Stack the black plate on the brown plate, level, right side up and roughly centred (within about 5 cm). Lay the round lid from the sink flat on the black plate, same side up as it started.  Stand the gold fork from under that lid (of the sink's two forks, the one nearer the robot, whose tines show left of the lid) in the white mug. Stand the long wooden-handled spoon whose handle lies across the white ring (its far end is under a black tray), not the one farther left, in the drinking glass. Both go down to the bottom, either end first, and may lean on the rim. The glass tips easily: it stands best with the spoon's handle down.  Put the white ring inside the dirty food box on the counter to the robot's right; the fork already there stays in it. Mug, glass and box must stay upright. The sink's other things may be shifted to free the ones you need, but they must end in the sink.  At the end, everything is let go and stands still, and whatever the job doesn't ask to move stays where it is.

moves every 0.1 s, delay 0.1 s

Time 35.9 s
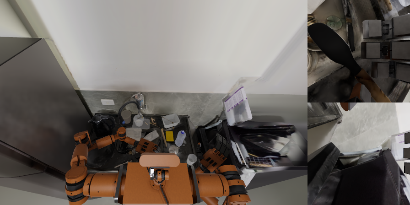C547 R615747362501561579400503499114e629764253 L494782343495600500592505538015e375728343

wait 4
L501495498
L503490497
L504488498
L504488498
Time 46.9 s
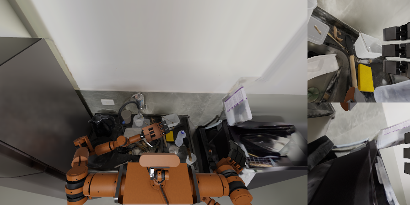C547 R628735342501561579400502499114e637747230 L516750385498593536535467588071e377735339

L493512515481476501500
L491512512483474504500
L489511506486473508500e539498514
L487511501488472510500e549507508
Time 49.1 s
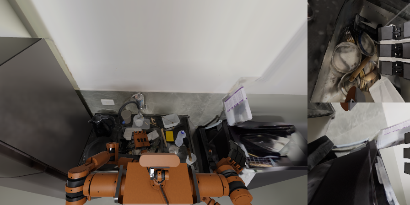C547 R628735342501561579400502499114e637747230 L478782372492596472410506543062e423749330

L484519485492492504482
L490524487493494504500
L495528491494495503500
L499529493496497502500e503512482
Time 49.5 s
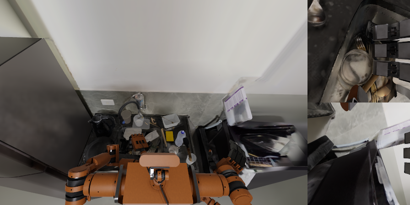C547 R628735342501561579400502499114e637747230 L473790368491592462406505534042e424751327

L500528493497498501500e503512481
L500522495
L500516497
L501511501
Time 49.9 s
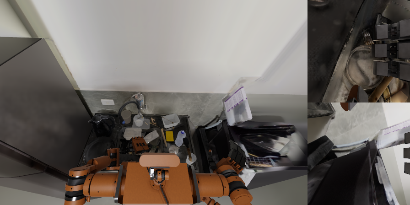C547 R628735342501561579400502499114e637747230 L473800365491590458405505532042e425755322

L502509503
L505504509
L508502513
L510501515
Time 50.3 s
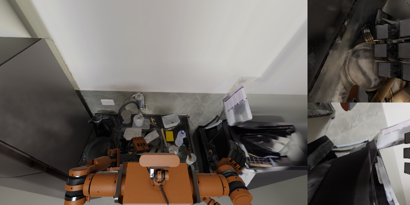C547 R628735342501561579400502499114e637747230 L475804368490590458405504532042e427755321

L511501515
L514501511e514498496
L516500507e517498494
L518500502
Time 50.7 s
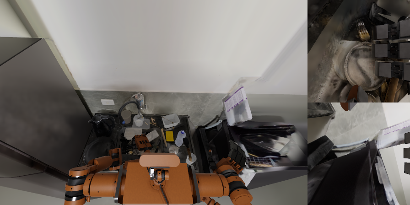C547 R628735342501561579400502499114e637747230 L479803373490591459405504532042e431753321

L518500500
L516500495
L514500491
L505500489
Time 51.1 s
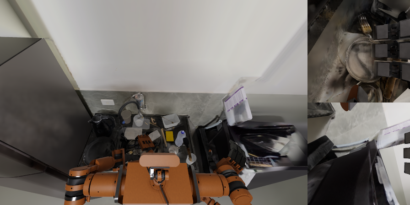C547 R628735342501561579400502499114e637747230 L486803372491590458405504531042e437752319

L497500488
L493498489
L492495490
L494491495502499501506e498504494
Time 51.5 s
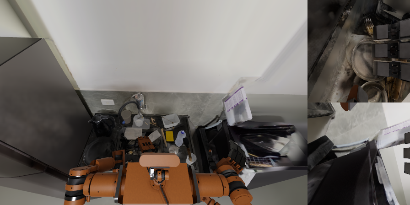C547 R628735342501561579400502499114e637747230 L485802367491590458405505532042e437753317

L496489499503499503506e503502494
L496491501506498505518
L494492502509497506520
L494494501509497507516
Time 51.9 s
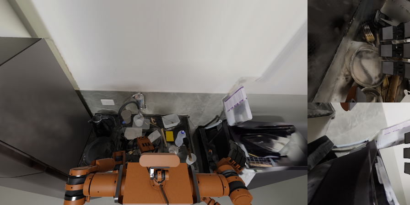C547 R628735342501561579400502499114e637747230 L483799368486593466404496529068e438753315

L495496501507498506511
L498498501504499503500
hold
hold
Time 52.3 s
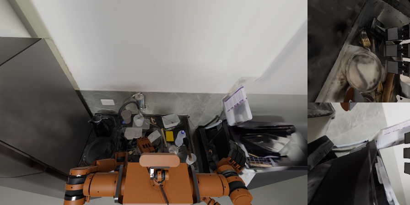C547 R628735342501561579400502499114e637747230 L481798368482594472404489526077e441753314

hold
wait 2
L498503500500499500500
L495506500499498500500
L495508498499498500509
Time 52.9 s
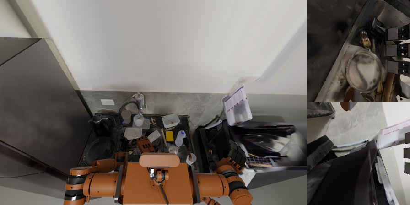C547 R628735342501561579400502499114e637747230 L481798368482594472404489526077e441753314

L496509497500498500509
L497510497500499500505
L498510497500500500505e499506489
L499509497e499506488
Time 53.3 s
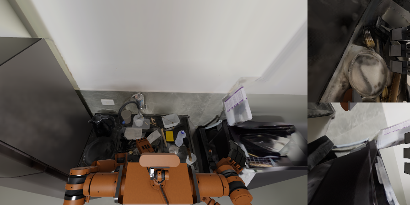C547 R628735342501561579400502499114e637747230 L480803367483594471403489524089e441754312

L499509497
L498507499501499498500
L499506499503497495500
L499505498503497495493
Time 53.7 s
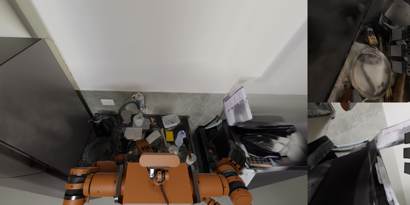C547 R628735342501561579400502499114e637747230 L480805366487595473403493522089e441755309

L499504498503497496493
L499502499
Le499503494
Le499502495
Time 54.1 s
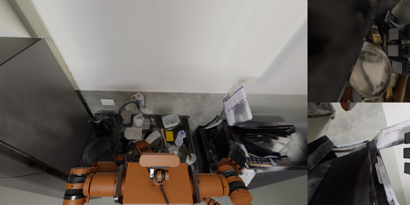C547 R628735342501561579400502499114e637747230 L479806366491597476402496519081e440756307

hold
hold
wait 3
L499500499
L498500497
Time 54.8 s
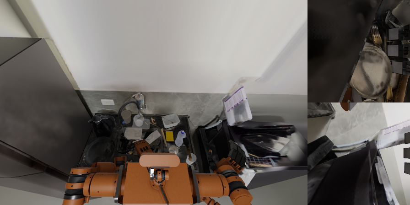C547 R628735342501561579400502499114e637747230 L479806366491597476402496519081e440756306

L498500497500500500485
L498500497500500500485
L499501498
hold
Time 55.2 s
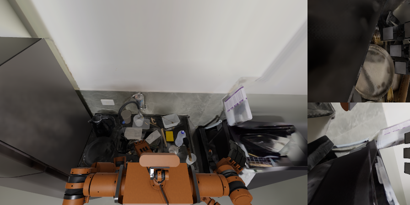C547 R628735342501561579400502499114e637747230 L478807365491596475402496519066e440757306

hold
L500499501
L502499506500502500500
L504499510e499501498
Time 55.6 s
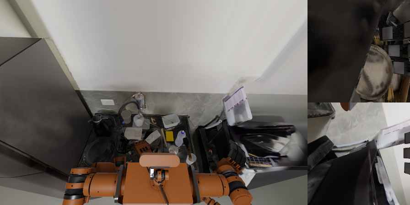C547 R628735342501561579400502499114e637747230 L478807365491596475402496520066e440757306

L506500510500503500500e501501497
L507499510500504500500
L509499506500504501500
L512499503500504501500
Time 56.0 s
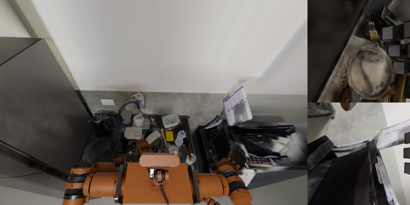C547 R628735342501561579400502499114e637747230 L481807368489596475403495525066e440757306

L512498502500504500500
L511497501500504500500
L503493501500501500500
L497489502
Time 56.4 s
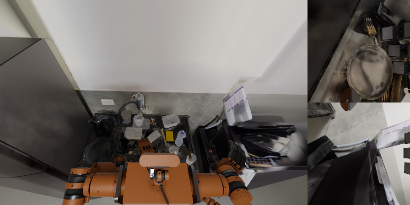C547 R628735342501561579400502499114e637747230 L485805369488596475404495529066e441756306

L490486504500496500500e496502500
L485485505500493499500e497501500
L486487505501493499500
L489490504500495500500
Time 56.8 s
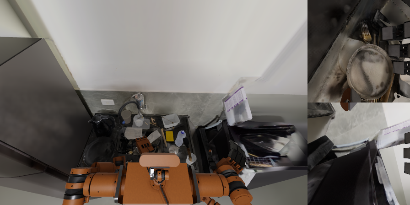C547 R628735342501561579400502499114e637747230 L481800370490596475403496523066e440756307

L494495503
L498498502
hold
hold
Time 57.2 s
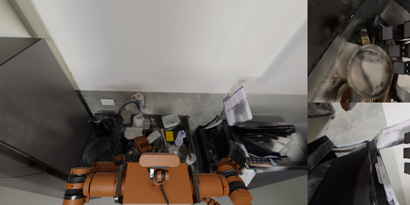C547 R628735342501561579400502499114e637747230 L479798371490596475402495520066e439756308

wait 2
L496494499501498501500
L491488499502497501500
L486481498503495501500
L484477498503494502500
L481471498504493502500
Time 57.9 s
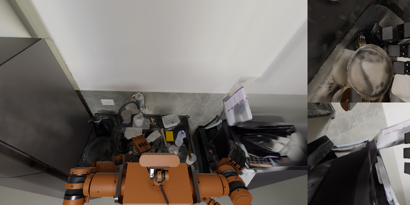C547 R628735342501561579400502499114e637747230 L474792370490597476401493514066e438756309

L479467497504492502500
L478465496505491501500
L479464496505491501500
L479463496505491501500
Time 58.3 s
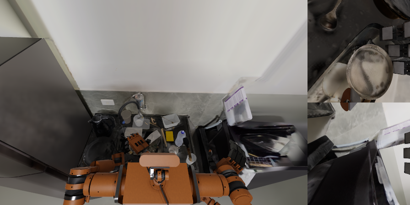C547 R628735342501561579400502499114e637747230 L464777368490598481401489499066e437755313

L480462495505490500500e502500499
L482465496505491499500e504501494
L484470495504492499500
L488476496503494500500
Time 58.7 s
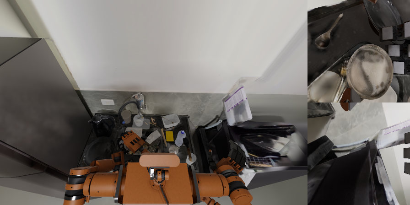C547 R628735342501561579400502499114e637747230 L456762366491599486402489486066e438754314

L491480498503495500500
L495489499501497500500e504502492
L499497500e503504489
hold
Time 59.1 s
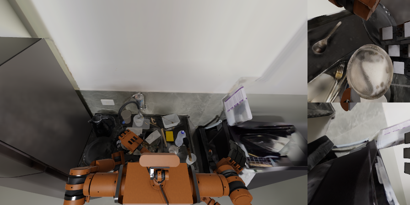C547 R628735342501561579400502499114e637747230 L453757366492599488402490481066e439754314

hold
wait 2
L497499501500499499500e499502497
L488497502499496496500e500505490
L474495503498492493500e500508482
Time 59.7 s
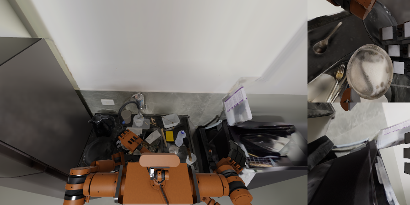C547 R628735342501561579400502499114e637747230 L452756366495599487403493479066e439755310

L457495503497487493500e501510475
L438496499497482495500e502511470
L423497490497479498500e501511468
L415497480497478501500e500509469
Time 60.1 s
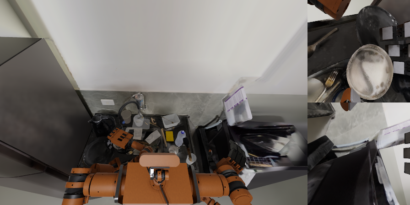C547 R628735342501561579400502499114e637747230 L427754366507598483410499456066e440759300

L419496472497479504500e499508473
L435496472497483505500e499505479
L459497479498490504500e500503486
L484499491499496502500e500501494
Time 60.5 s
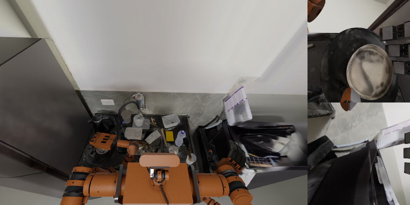C547 R628735342501561579400502499114e637747230 L400753355506598481424492435066e440761292

L497499499
hold
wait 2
L500507500
L500513500
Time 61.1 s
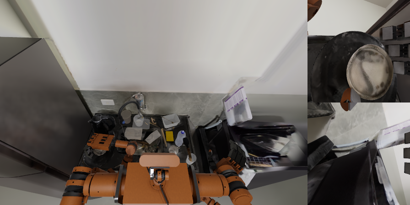C547 R628735342501561579400502499114e637747230 L399753355505598482424492435066e438762291

L500519499e476508504
L500522499e471510507
L499518501
L499514500
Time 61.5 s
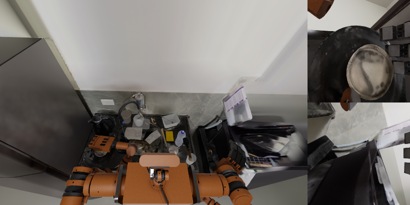C547 R628735342501561579400502499114e637747230 L399761355505598481424491435066e432764291

L500509500500500500522
L500506500500500500522e485503508
L500501500500500500505e484502512
L500498500
